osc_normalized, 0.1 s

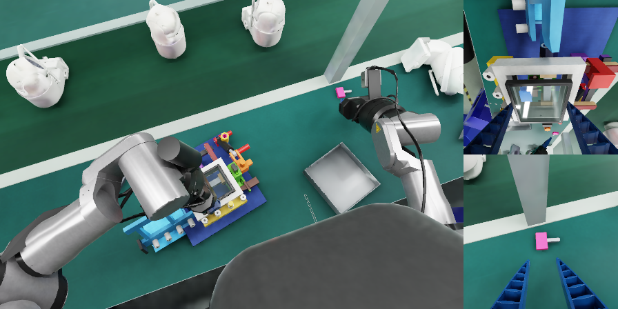R 466 -459 49, 68 -14 -72, -20 -98 0, 37. L 324 18 166, 5 -25 -97, 98 22 0, 75. Camera 144 23 878, 31 -11 -94, -33 -95 0

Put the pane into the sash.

[0.000, 0.000, 0.000, 0.000, 0.000, 0.000, 0.25, -0.001, 0.000, -0.009, 0.000, 0.000, 0.000, 0.31]
